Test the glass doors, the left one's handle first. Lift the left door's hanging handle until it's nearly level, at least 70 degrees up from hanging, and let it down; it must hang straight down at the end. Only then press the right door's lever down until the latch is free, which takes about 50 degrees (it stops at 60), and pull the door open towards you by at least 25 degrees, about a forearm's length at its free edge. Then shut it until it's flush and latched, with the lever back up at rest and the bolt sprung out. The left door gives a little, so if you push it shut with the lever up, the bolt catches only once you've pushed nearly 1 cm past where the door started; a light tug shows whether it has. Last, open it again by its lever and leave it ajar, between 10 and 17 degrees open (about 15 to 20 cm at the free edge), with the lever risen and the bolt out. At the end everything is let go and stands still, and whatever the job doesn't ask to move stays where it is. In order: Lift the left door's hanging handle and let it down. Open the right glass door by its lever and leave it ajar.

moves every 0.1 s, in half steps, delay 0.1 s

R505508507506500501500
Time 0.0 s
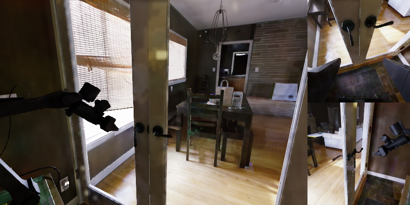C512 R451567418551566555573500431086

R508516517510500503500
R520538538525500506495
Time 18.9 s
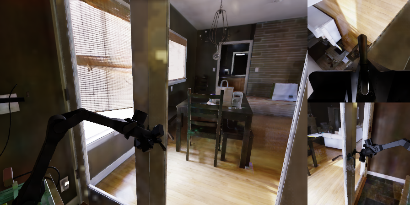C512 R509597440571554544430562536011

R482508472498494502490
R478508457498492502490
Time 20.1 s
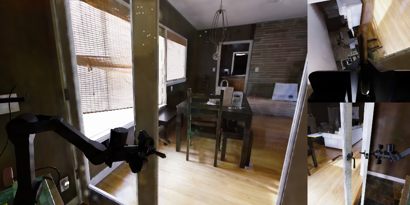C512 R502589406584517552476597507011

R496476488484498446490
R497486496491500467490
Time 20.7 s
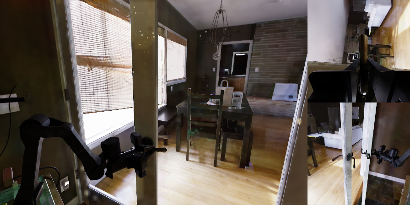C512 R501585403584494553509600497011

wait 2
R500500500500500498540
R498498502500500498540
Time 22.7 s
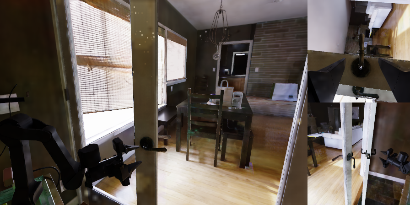C512 R486587393585492552512599496066

hold
hold
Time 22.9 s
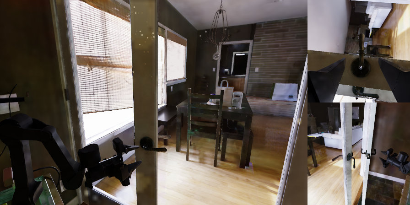C512 R486587393585492552512599496066

hold
hold
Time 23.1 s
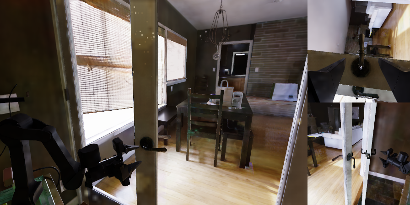C512 R486587393585492552512599496066

hold
hold
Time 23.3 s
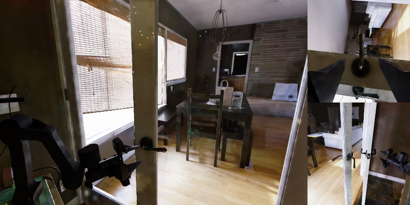C512 R486587393585492552512599496066

done
